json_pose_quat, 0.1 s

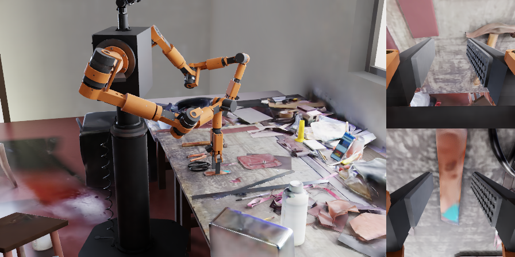R 392 49 26, 0 0 -100, -34 94 0, 44. L 408 542 145, -33 -10 -94, 31 -95 -1, 37. Camera 474 -1776 895, -10 93 -34, 99 10 0
{"right": {"position": [0.392, 0.049, 0.026], "rotation": [0.001, -0.173, 0.985, -0.001], "gripper": 0.044}, "left": {"position": [0.408, 0.542, 0.145], "rotation": [0.024, 0.973, 0.153, -0.172], "gripper": 0.037}}

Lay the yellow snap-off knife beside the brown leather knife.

{"right": {"position": [0.397, 0.041, 0.062], "rotation": [0.002, -0.158, 0.987, 0.005], "gripper": 0.045}, "left": {"position": [0.408, 0.542, 0.144], "gripper": 0.039}}
